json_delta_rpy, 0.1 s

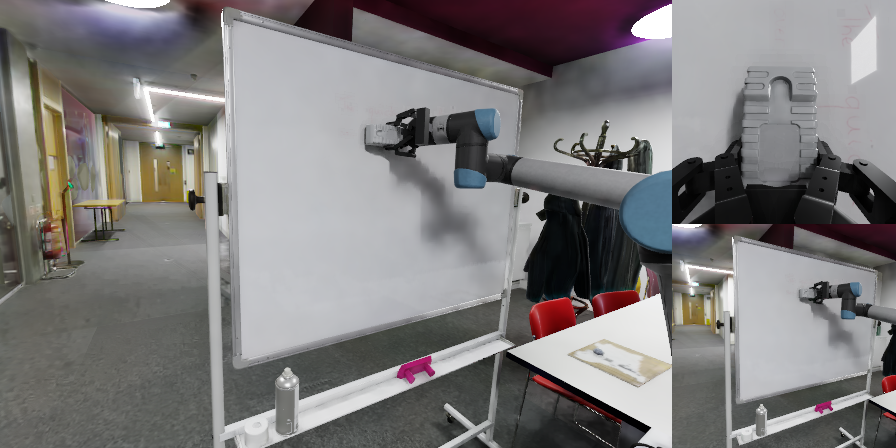R 742 197 776, 95 32 -4, 4 -1 100, 52. Camera -25 797 639, 87 -48 -14, -48 -88 3

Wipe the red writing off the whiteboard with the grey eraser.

{"arm": {"position": {"x": -1.1, "y": 5.6, "z": 2.3}, "rotation": {"roll": 0.0, "pitch": 0.0, "yaw": -0.7}, "grip": 0.14}}
